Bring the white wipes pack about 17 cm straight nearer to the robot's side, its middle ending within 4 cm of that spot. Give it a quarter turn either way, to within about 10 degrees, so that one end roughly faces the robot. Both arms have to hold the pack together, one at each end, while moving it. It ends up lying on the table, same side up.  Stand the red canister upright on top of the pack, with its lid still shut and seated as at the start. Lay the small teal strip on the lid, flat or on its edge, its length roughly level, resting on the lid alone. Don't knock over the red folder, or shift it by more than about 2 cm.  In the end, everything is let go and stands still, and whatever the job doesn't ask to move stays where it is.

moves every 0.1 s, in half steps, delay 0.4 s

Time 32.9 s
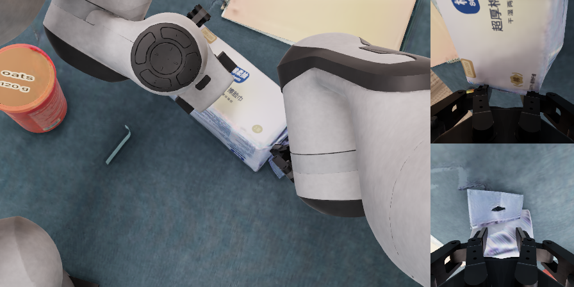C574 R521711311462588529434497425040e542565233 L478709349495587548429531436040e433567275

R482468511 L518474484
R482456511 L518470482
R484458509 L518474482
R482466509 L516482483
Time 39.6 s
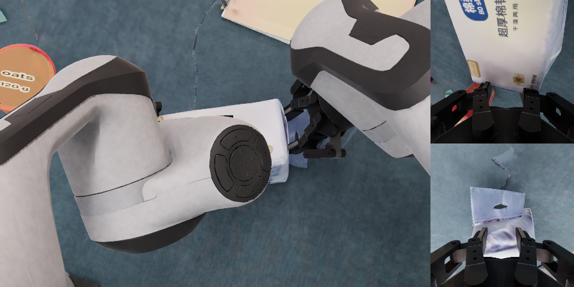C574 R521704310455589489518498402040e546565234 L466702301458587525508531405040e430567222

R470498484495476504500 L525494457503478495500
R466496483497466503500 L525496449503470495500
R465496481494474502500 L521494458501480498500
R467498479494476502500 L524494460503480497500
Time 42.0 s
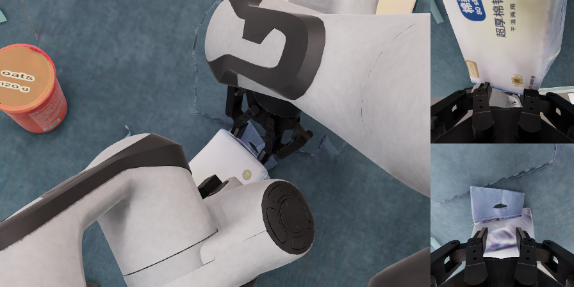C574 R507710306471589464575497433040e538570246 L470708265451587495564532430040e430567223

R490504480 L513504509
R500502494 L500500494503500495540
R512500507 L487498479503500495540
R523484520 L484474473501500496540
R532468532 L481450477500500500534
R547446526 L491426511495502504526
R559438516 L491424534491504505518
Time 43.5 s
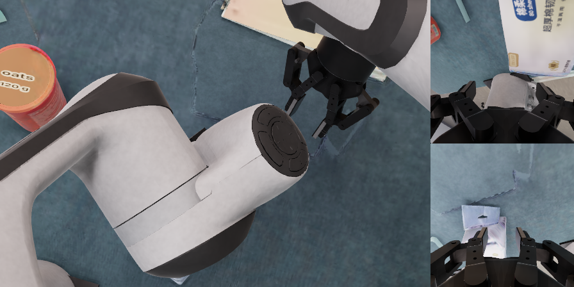C574 R527697313471588462575496434040e545567242 L465694276448584488560526424085e427569219

R519490494 L493506548492504507500
R503498497 L488510551490506507500
R512498497 L482516572486504508500
R514498498 L490514553489502505500
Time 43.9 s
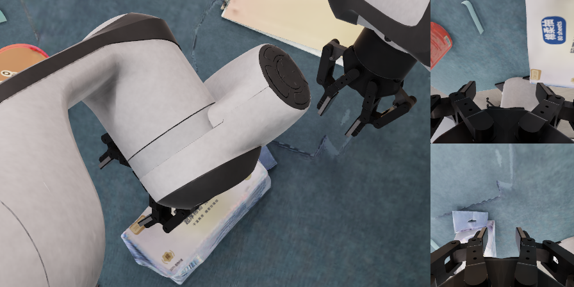C574 R538693312471588462575496434040e547566240 L464695288444581483557522421085e435565233

R512496497 L489512547492504507500
R512496497 L483514549492506509500
R515494495 L476526567486504508500
R512494497 L484524551489502505500
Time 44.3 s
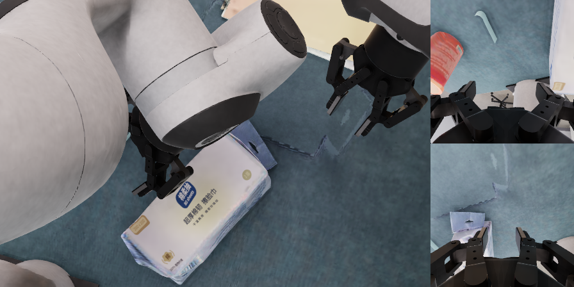C574 R540693312471588462575496434040e548566239 L461698299440577478554518417085e440564250

R510494497 L484518544492504507500
R512496497 L481516547492508509500
R515496495 L472530562488506508500
R512496497 L479530548491500505500
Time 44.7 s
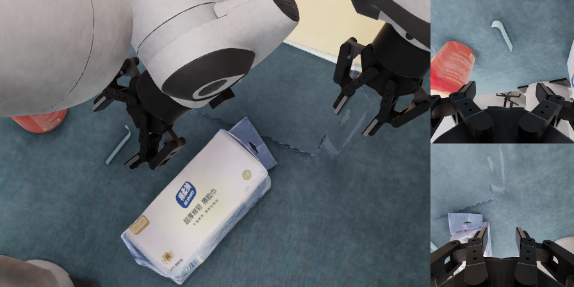C574 R543692312471588462575496434040e548566239 L457702309437573474550513415085e441566267

R510494497 L479524542493502506500
R512494497 L478520544492506507500
R515494495 L472534554488506508500
R511496495 L476532545491502505500
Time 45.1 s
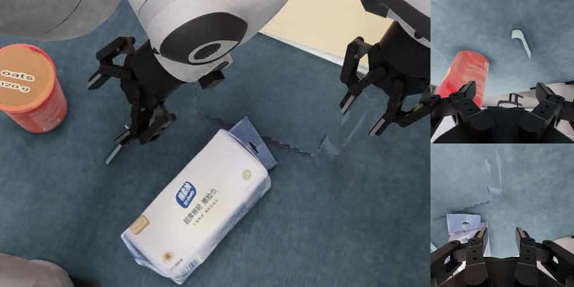C574 R545691312471588462575496434040e549566239 L453706318433568471547509412085e441571282

R507496496 L483520534493502506500
R507498496 L488510529495504506500
R510496497 L486518529493504504500
R510496497 L486522525495502504500
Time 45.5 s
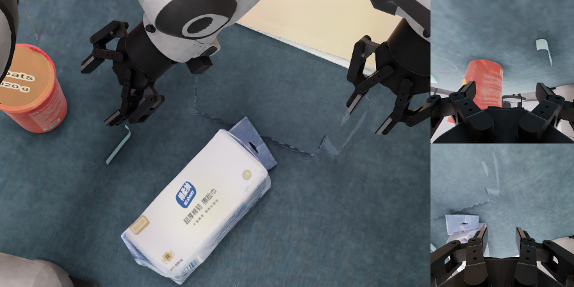C574 R547691312471588462575496434040e549566238 L448712327429563468544505411085e440577294

R505496496 L487512520
R503498497 L491506517499502502500
R505498496 L491508513
R505498496 L491510513497502503500
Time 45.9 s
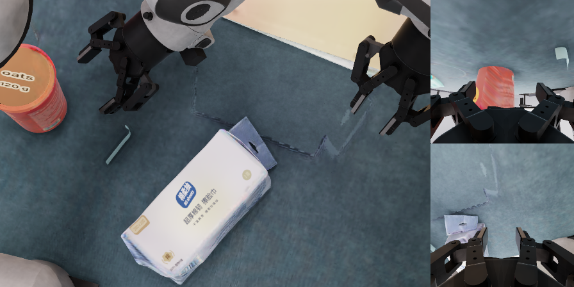C574 R548690312471588462575496434040e549566238 L446715332427560467543502409085e440582301

R505498496 L492510515
R505498496 L492508515497502503500
R503498497 L495506510
L495504506
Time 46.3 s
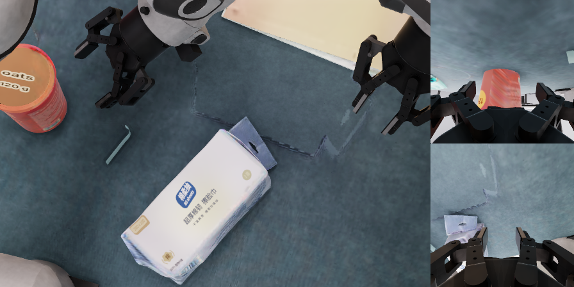C574 R548690312471588462575496434040e550566238 L444717335426559467542501409085e440584303

L499502504
L497500503
L497500503
L497502503
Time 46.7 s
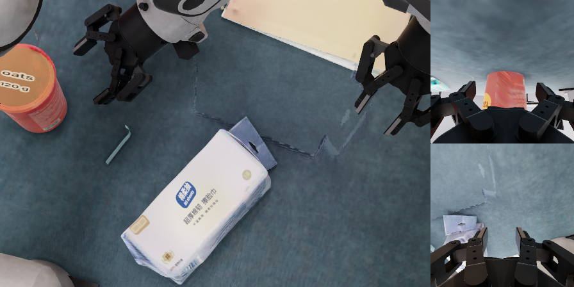C574 R549690311471588462575496434040e550566238 L443718337426558466541499409085e440586305

hold
hold
hold
hold
hold
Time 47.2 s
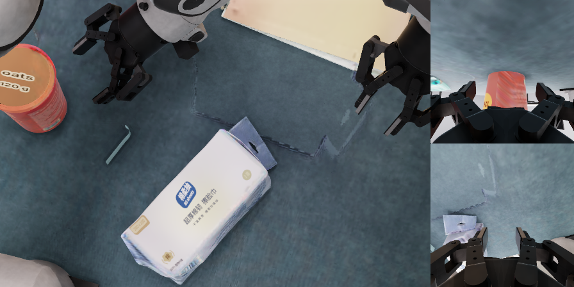C574 R549690311471588462575496434040e550566238 L443718337425558466541500409085e440586305

L480504489
L461510480
L450512473
L458510479
L476504488
L481502491
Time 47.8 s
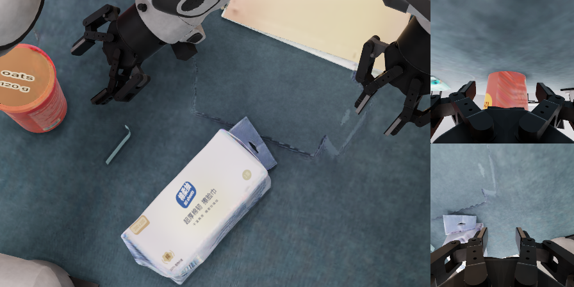C574 R549690311471588462575496434040e550566238 L441719336425557466541500409085e440586305

L481502491
L478502490
L488502493
L490500495
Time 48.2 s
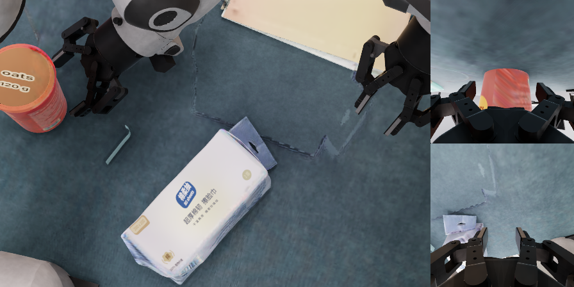C574 R549690311471588462575496434040e550566238 L433721333425557466541500409085e437584304

L490500495
L485500492
L485502492
L488500495
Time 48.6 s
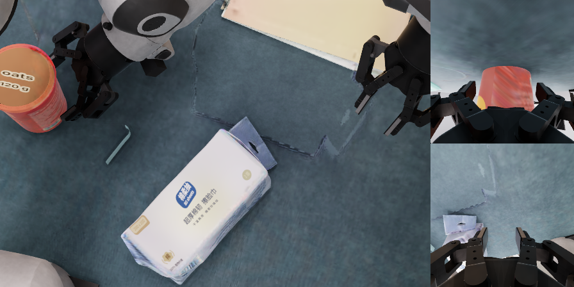C574 R549690311471588462575496434040e550566238 L430721331425557466541500409085e436583303

L495500497
hold
hold
hold
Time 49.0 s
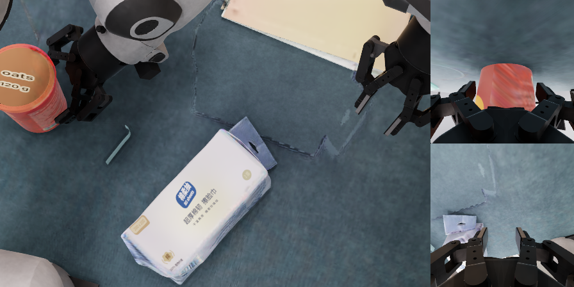C574 R549690311471588462575496434040e550566238 L427721330425557466541500409085e436583302

L499498498500500500460
L500498500500500500460
L500500500500500500460
L500500500500498500460
L500492500500498500460
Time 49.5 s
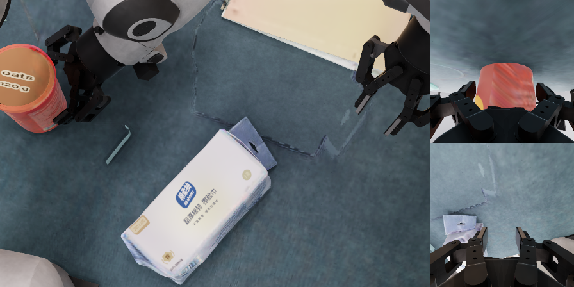C574 R549690311471588462575496434040e550566238 L427721330425557466541500409084e436582302

L500484500
L500468500
L501456498
L501456498
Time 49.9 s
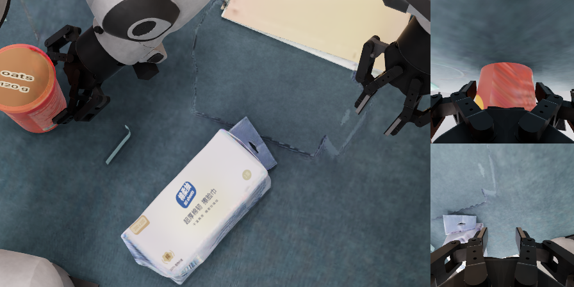C574 R549690311471588462575496434040e550566238 L427721330425557466541500409082e436582302

L499460498
L499480498
L500492500
L502502499
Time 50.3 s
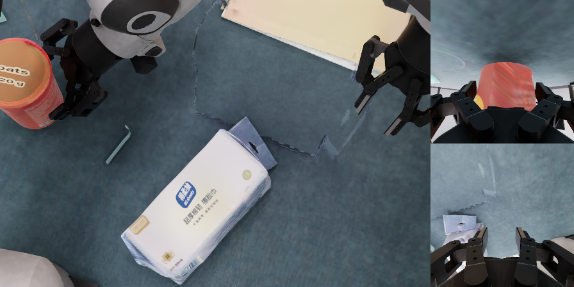C574 R549690311471588462575496434040e550566238 L427715330426558466541500409082e435579298

hold
hold
hold
hold
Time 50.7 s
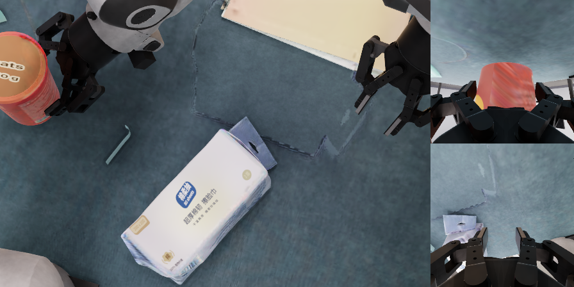C574 R549690311471588462575496434040e550566238 L427711330426557466541500409082e435576294

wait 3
L523482485500492500490
L543466471500482500490
L569442459500472500490
L578434452500468500490
L583434449500466500490
L582438447500466500490
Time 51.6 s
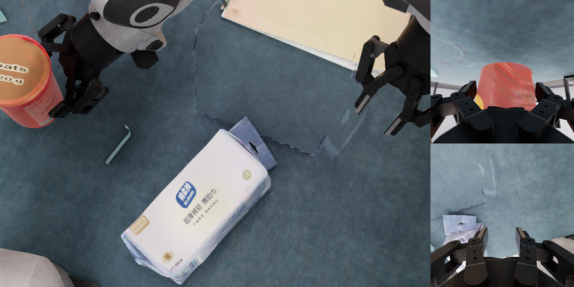C574 R549690311471588462575496434040e550566238 L430710328427557462546500411082e436576293

L572452454500470500490
L560466462500476500490
L554476465500478500490
L537484477500484500490
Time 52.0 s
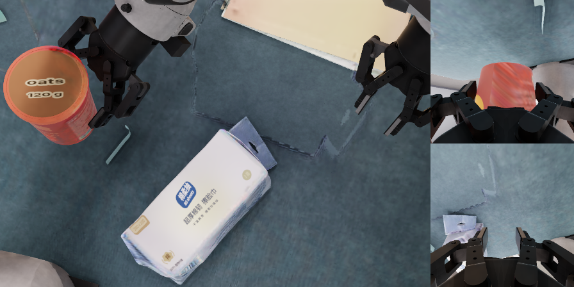C574 R549690311471588462575496434040e550566238 L446697318438557447565500424082e438572287

L539490476500486500490
L549498467500482500490
L563500459500478500490
L545500474500486500490
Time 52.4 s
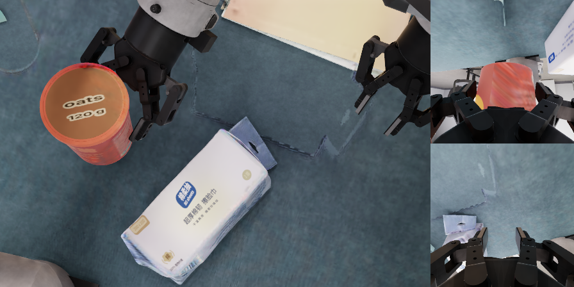C574 R549690311471588462575496434040e550566238 L459690310448557436578500437082e439571283

L541502477500486500490
L550504471500480500490
L565506460502476499490
L542506473502486499490
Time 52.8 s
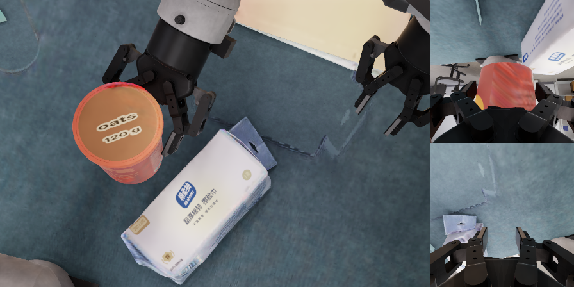C574 R549690311471588462575496434040e550566238 L469689303457557430585500447082e441571282

L535508477502486499490
L537510477500484500490
L542512473500484500490
L533512478500490500490
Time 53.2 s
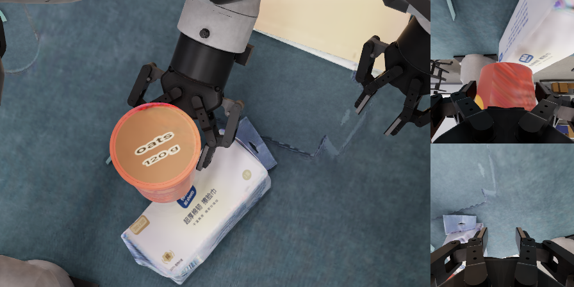C574 R549690311471588462575496434040e550566238 L480690297466557425591500459082e442571283

L521508487502492499490
L511514495
L505518496
L505520496500498500490
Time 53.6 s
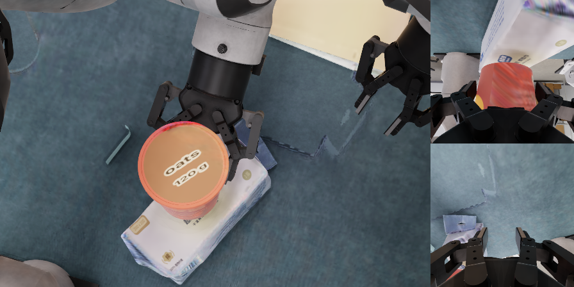C574 R549690311471588462575496434040e550566238 L488691292474557422595500469082e443571283

L502518499
L502516501
L502516499502498499490
L502518499
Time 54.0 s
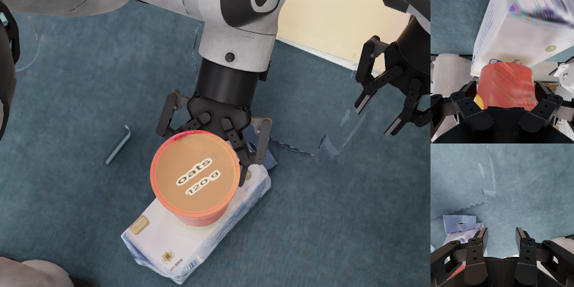C574 R549690311471588462575496434040e550566238 L490694290476557421596500471082e443572284

L500512500
L500506500
L501504502
L501504502
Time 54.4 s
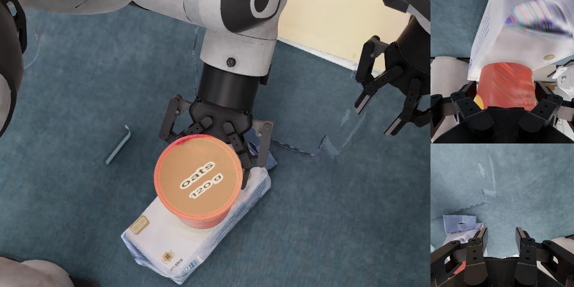C574 R549690311471588462575496434040e550566238 L491697290477557421596500472082e444573286

L501504502
L501504502
L501504502
L501504502
hold
L501504502500498500514
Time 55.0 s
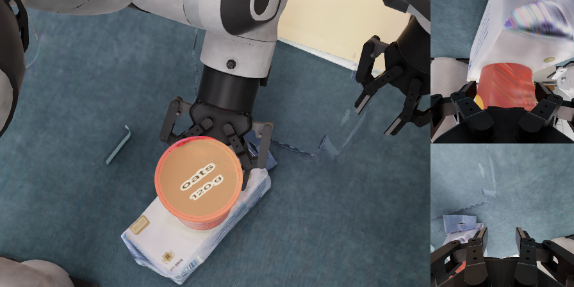C574 R549690311471588462575496434040e550566238 L491697290477557421596500472082e444573286

hold
L506498527
L513492552
L516482568
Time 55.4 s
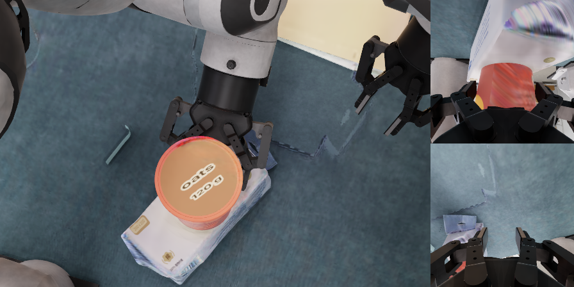C574 R549690311471588462575496434040e550566238 L491697290477557421596500473082e444573287

L516480568498502501500
L510484549
L482488539513508496500
L454494534526512488500
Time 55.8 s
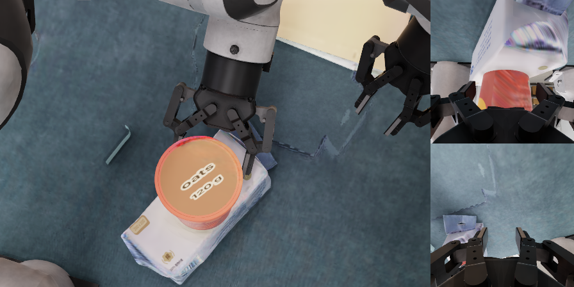C574 R549690311471588462575496434040e550566238 L493697297479558421596500474085e444575290

L435494525533514484500
L429498515531514485500
L433516507531516487500
L435526505531516487500
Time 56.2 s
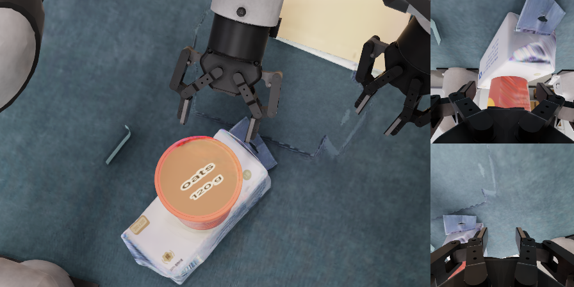C574 R549690311471588462575496434040e550566238 L493696308477563426595499470085e444577292

L432532501530514487500
L433538499527512486500
L455528496518508491500
L458532493518508491500
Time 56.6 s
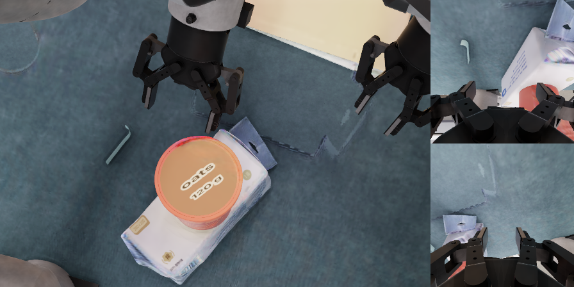C574 R549690311471588462575496434040e550566238 L480697313478581446591497459085e440567274

L455536496522512489500
L448540492522510491500
L453542489517506493500
L470538498514506492500
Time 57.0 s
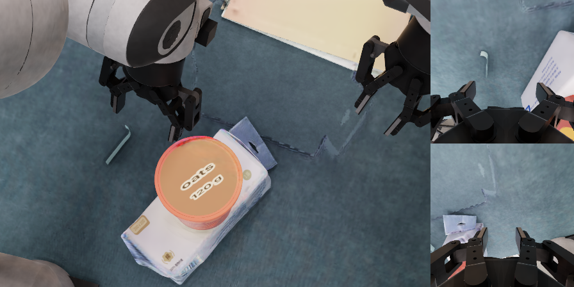C574 R549690311471588462575496434040e550566238 L469704313482591463587497451085e438564261

L468538499513506494500
L478534496506504498500
L491528498
L498524501
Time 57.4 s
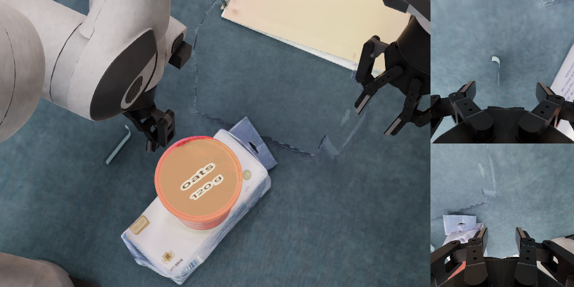C574 R549690311471588462575496434040e550566238 L461713313487597478583499445085e437563256

L496516501
L495512497
L498512499
L498516499
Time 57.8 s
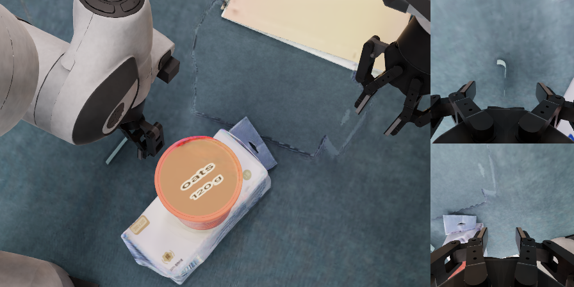C574 R549690311471588462575496434040e550566238 L458719312488598483582500443085e437564261

L496516499
L496514499
L496508499
L498504499
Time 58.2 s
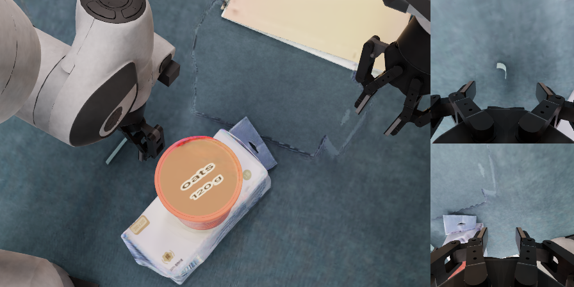C574 R549690311471588462575496434040e550566238 L458722312488598483582500443085e436565266

hold
L496498499
L496498499
L496498499
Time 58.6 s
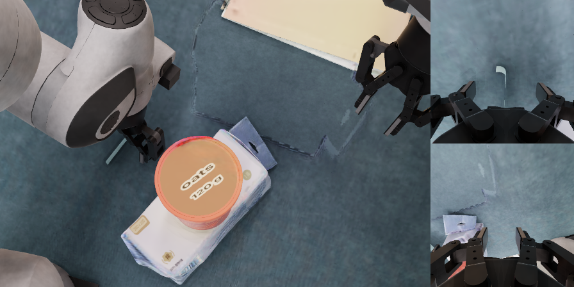C574 R549690311471588462575496434040e550566238 L458725312488598483582500443085e436565270

hold
hold
hold
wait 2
L500500500502500499460
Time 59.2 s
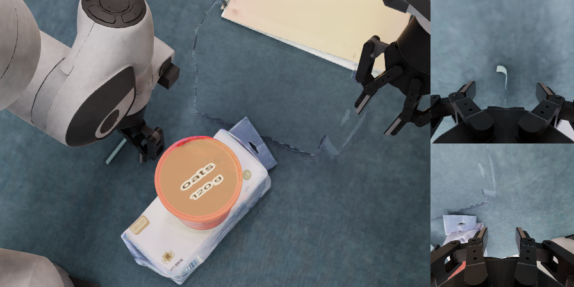C574 R549690311471588462575496434040e550566238 L458725312488598482582500443085e436565270

L500500500502500499460
L499502498502500499460
L501502498500500500460
L502502501500500500460
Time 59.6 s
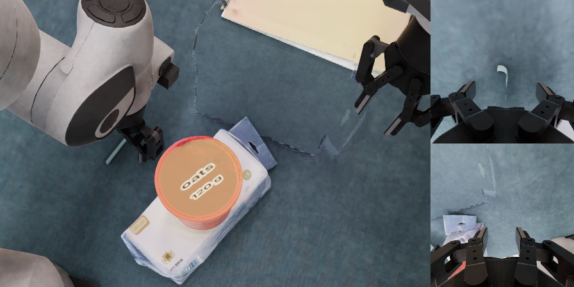C574 R549690311471588462575496434040e550566238 L457725312488598482582500443084e436565270

L502502501500500500460
L500502500500500500460
L500500500500500500461
L500500500500500500470
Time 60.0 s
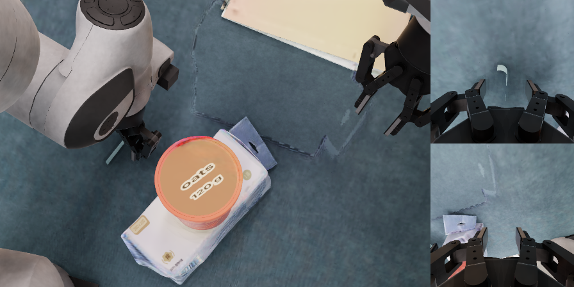C574 R549690311471588462575496434040e550566238 L457725312488598483582500443052e436565269

L500500500500500500478
L500498500500500500487
hold
L500490500
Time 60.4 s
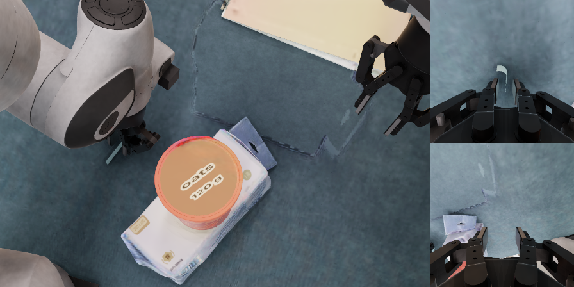C574 R549690311471588462575496434040e550566238 L457725312488598483582500443017e436565270

L500482500
L499460498
L501448496
L501444496
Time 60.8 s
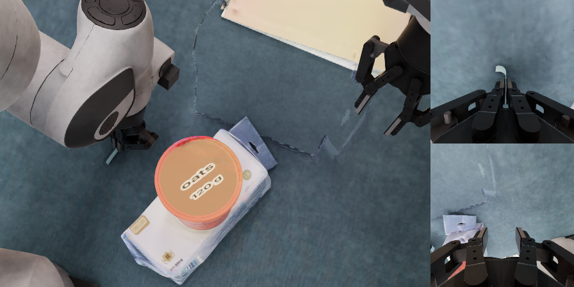C574 R549690311471588462575496434040e550566238 L457725312488598483582500443002e436565268

L501452496
L499478498
L499494498
hold
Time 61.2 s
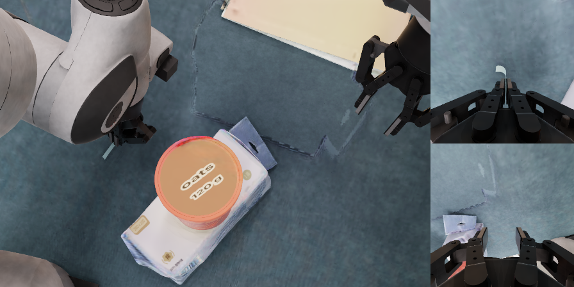C574 R549690311471588462575496434040e550566238 L457716313488598483582501443002e436563258

hold
hold
hold
L507472496
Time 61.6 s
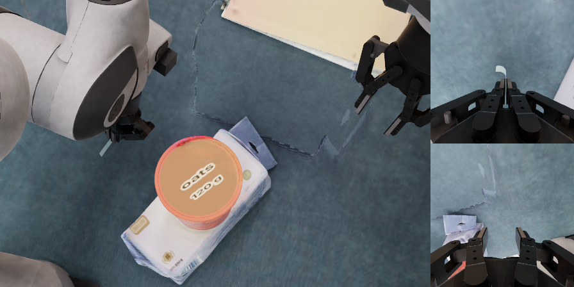C574 R549690311471588462575496434040e550566238 L457712312488598483582501443002e436563250

L512444492
L517404487
L520392482
L521388479
L521390479
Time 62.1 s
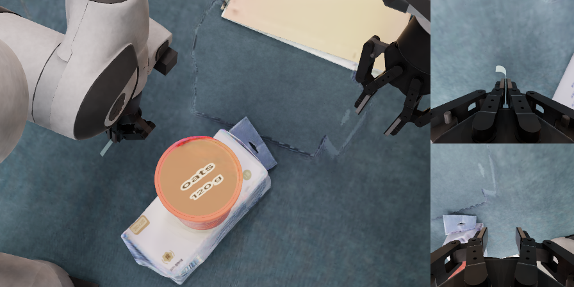C574 R549690311471588462575496434040e550566238 L458709312488598483582500443002e435563246

L521388479
L521388479
L539402468
L554416455
